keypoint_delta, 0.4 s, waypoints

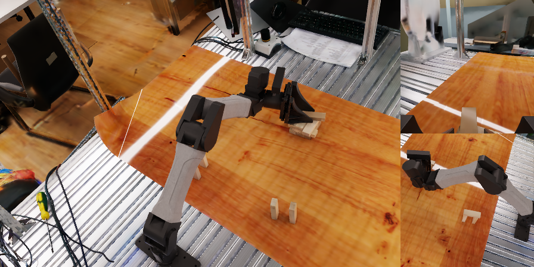R 163 949 851, 95 12 -30, -30 -1 -95, 42. Camera 1002, -15 74 65, 98 19 0

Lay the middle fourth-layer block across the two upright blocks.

R501496503498498491501499504
